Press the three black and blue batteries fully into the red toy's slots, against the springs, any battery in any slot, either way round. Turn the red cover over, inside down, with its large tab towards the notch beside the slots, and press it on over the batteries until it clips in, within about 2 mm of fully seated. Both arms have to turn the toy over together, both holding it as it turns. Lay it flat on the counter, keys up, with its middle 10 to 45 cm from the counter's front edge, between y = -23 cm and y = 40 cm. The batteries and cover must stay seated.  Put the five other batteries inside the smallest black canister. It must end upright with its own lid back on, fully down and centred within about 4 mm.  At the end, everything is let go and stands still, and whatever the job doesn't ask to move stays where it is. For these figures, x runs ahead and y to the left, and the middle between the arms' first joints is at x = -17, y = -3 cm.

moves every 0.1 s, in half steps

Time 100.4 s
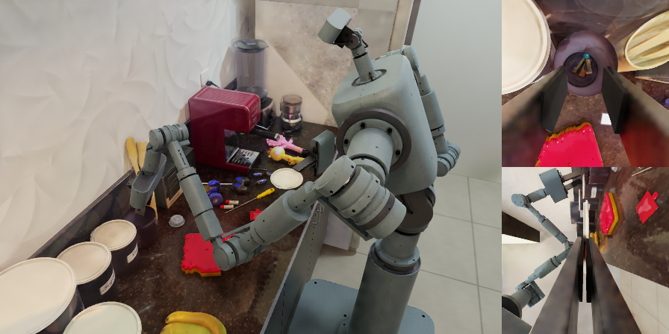C534 R541697532426507433505600505002e669692532 L417701487470593522523485596036e487684422

L544520545497494493500e508500520
L567528563497494493500e513502527
L586532577495492493500e517504532
L599536583495490493500e520502539
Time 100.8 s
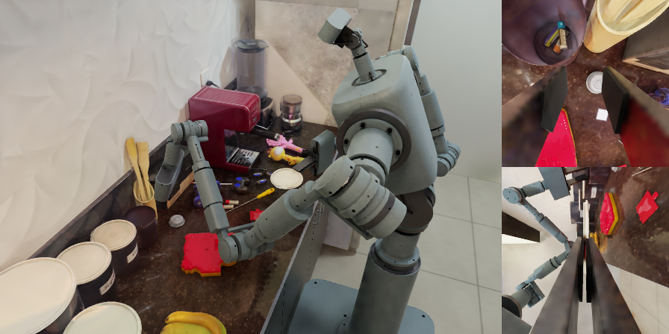C534 R541697532426507433505600505002e669692532 L432707501474595518515486598036e490684428

L610536584493490494500e526502543
L618534581493490494500e528500547
L618530577495490498500e529500544
L616526567496488500500e528498542
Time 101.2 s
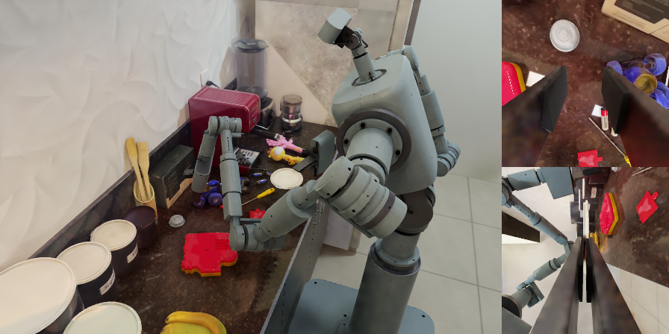C534 R541697532426507433505600505002e669692532 L457714518476596511505490599036e496684437

L608520557496488502500e527498539
L595516547497490503500e525498535
L580512536500492504500e522498528
L557508524500494504500e517498519
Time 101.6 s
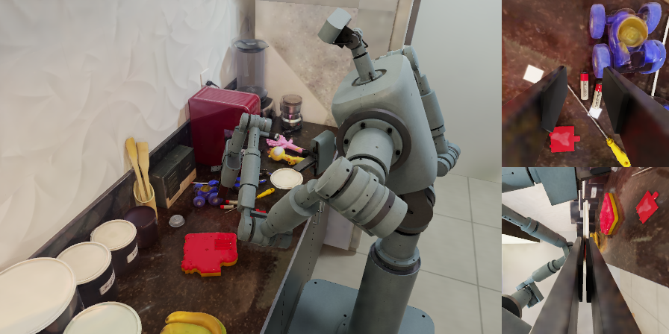C534 R541697532426507433505600505002e669692532 L476718527472596508497491600036e501684444

L534504514e510498513
L511500506e504498505
hold
hold
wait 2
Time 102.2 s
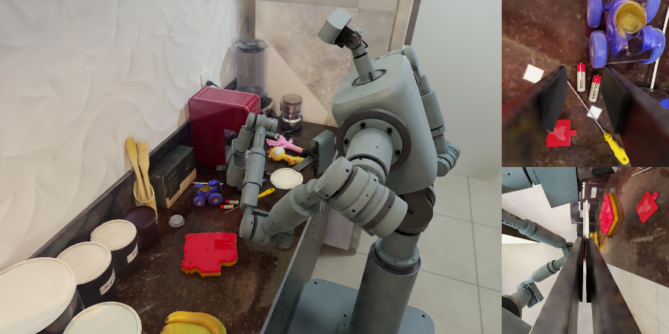C534 R541697532426507433505600505002e669692532 L479718528472596507497492600036e502684445

L500508500500500500485
L500516500500500500485
L501520497500500500495
L499520498
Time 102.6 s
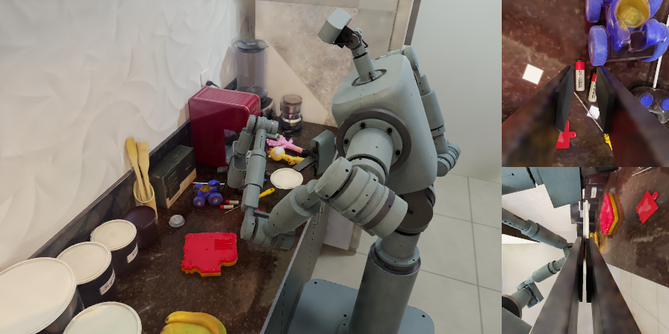C534 R541697532426507433505600505002e669692532 L479721529472596508497491600023e503685445

L499518498e517512499
L500518500e520514501
L503520501
L502518499
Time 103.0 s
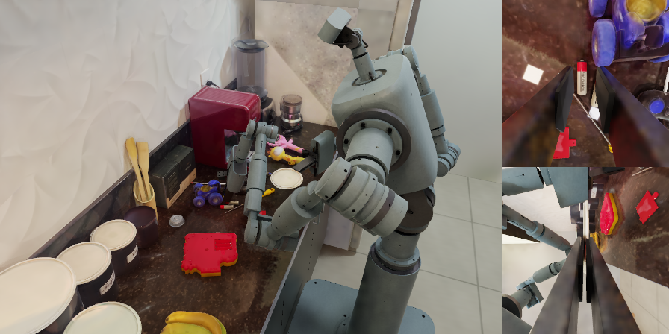C534 R541697532426507433505600505002e669692532 L479725528472596507497491600023e505687444

L499520498
L499520498
L499518498
L500516500
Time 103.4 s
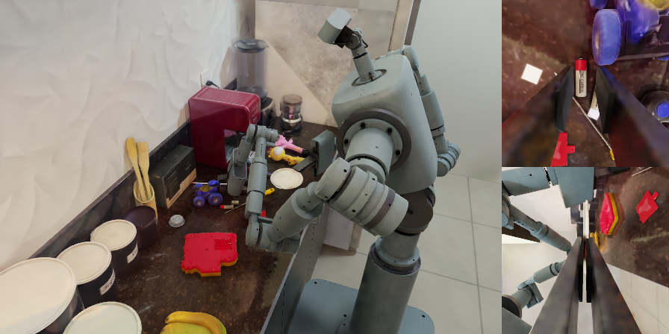C534 R541697532426507433505600505002e669692532 L479728529472596508497491600023e506688443

L500518500
L499514498e513508499
L499510498e513508501
L503510501
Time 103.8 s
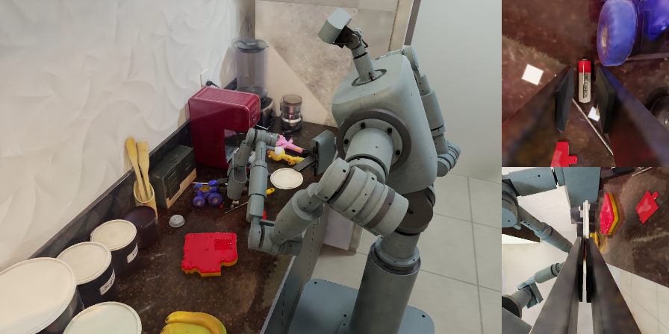C534 R541697532426507433505600505002e669692532 L479732528472596507496492600023e507690442

L503508501
L500508500
L500508500
L500508500
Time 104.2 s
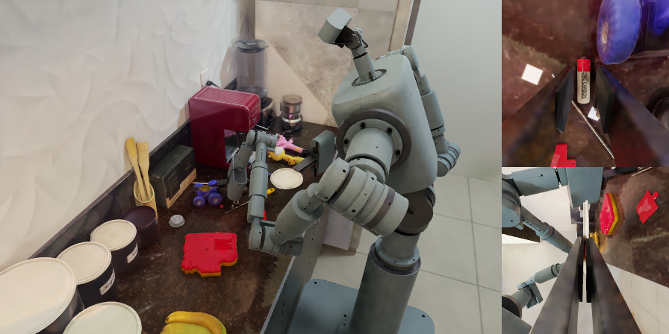C534 R541697532426507433505600505002e669692532 L479733528472596507497492600023e508690441

L499506498
L499506498
L500506500
L500506500
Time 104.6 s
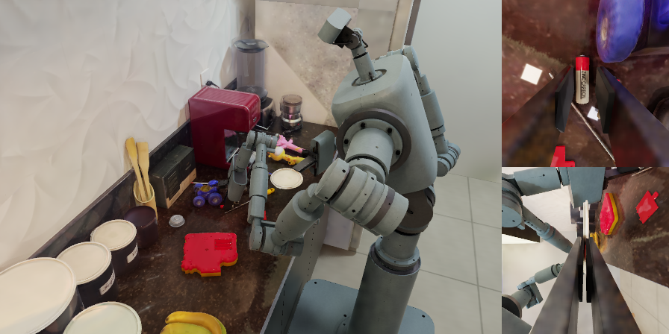C534 R541697532426507433505600505002e669692532 L479734529472596508497491600023e508690441

L500506500
L500506500e512504502
L500504500e512504504
L502504499
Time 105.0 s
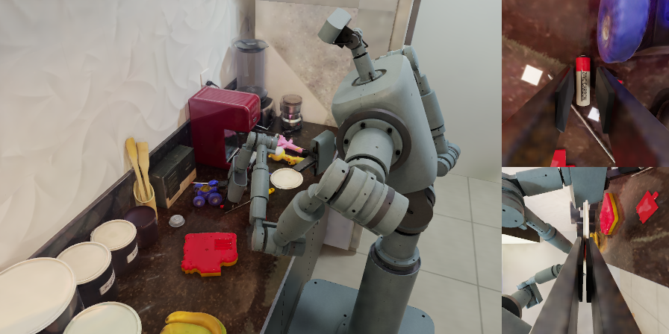C534 R541697532426507433505600505002e669692532 L479735528471596507497492600023e510691441

L500504500
L500506500
L500500500
L500500500
L502502499
L501498497
L501498497
L500498500
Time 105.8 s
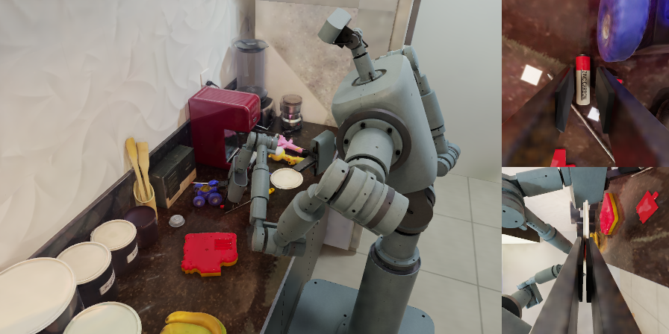C534 R541697532426507433505600505002e669692532 L479735528471596508497491600023e510691441

hold
hold
L500498500500500500478
L500500500500500500478
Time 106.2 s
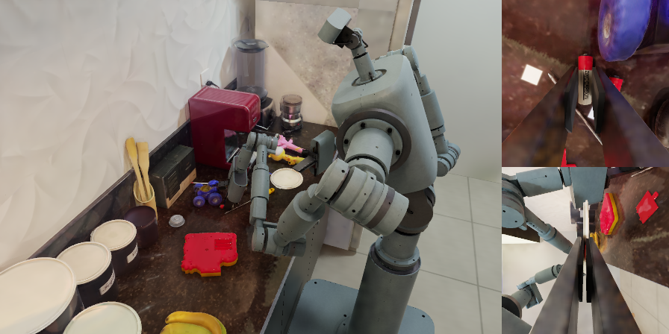C534 R541697532426507433505600505002e669692532 L479735528472596507497491600013e510691441

L500500500500500500488
L500500500500500500488
L500498500500500500488
L500486500
L500472500
L500444500
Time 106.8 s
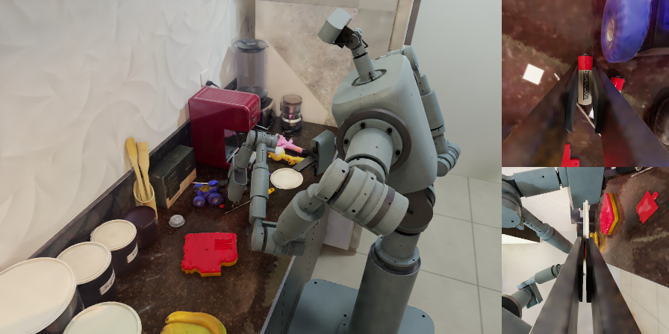C534 R541697532426507433505600505002e669692532 L479732527472596506496493600013e509690442

L501422502
L500416504
L500414504
L499450503
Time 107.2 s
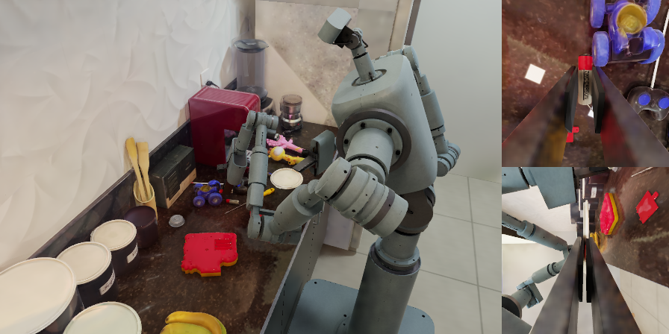C534 R541697532426507433505600505002e669692532 L479715528472596507496492600013e507685448

L499488503
hold
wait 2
L495498498e499500498
L478496494502504499490e496500495
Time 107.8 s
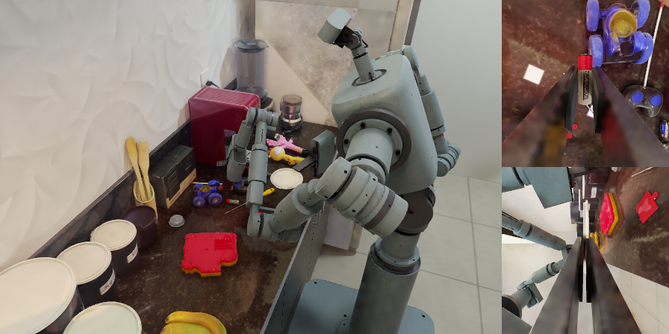C534 R541697532426507433505600505002e669692532 L479713528472596507497491600013e507684448

L454494489501506497490e491502489
L433492478501508497490e488502486
L416488470504510498490e485504480
L403488460504510498490e485504478
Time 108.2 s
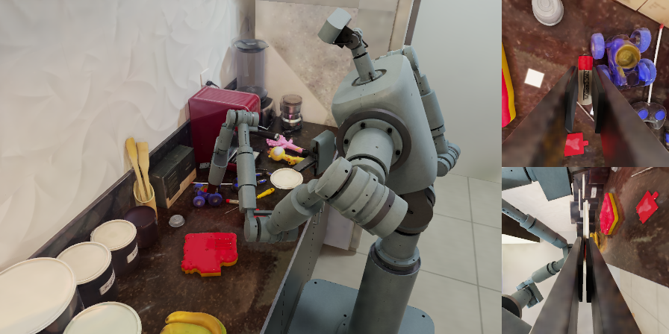C534 R541697532426507433505600505002e669692532 L463712523475596511505490599013e504685445

L395486450504510498490e484504476
L389484440504510500490e483504475
L387484430506510504490e484504472
L390486422506510504490e486506471
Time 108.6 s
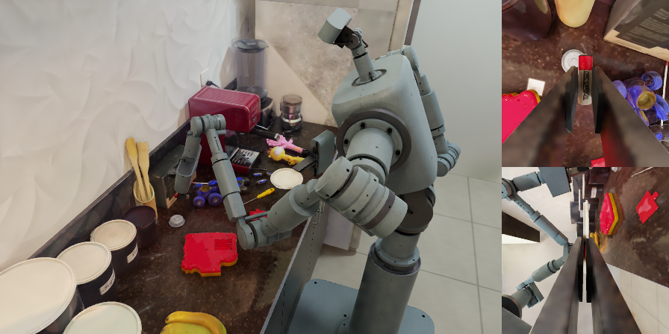C534 R541697532426507433505600505002e669692532 L440709509475595517515487598013e501686439

L397488419504510505490e486504476
L408488419505508507490e489502479
L421490422505506507490e490502480
L438494433502504506490e491500484
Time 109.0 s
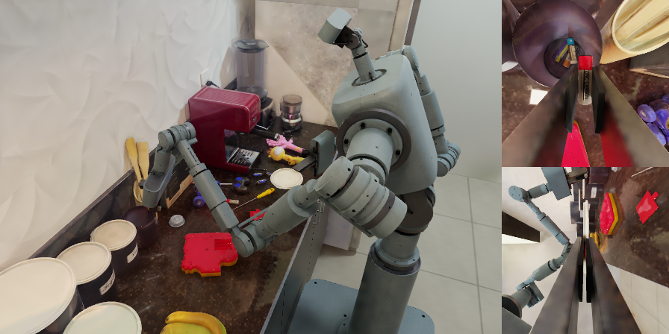C534 R541697532426507433505600505002e669692532 L422707494472594521522484596013e499687435

L455494449500504504490e494498490
L475496471e496498495
L492498490e499500498
hold
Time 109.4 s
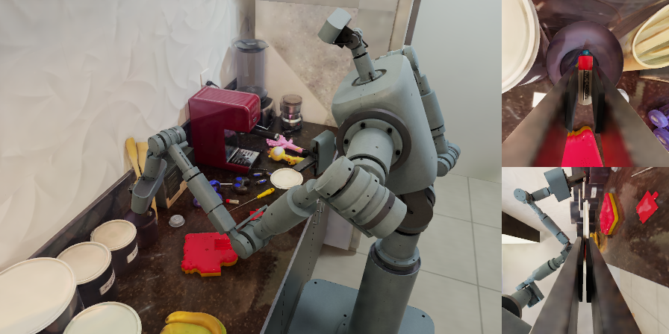C534 R541697532426507433505600505002e669692532 L416706487471593522524485596013e498686434

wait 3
L494512502
L491522504
L491526504e483506464
L490524506e476504458
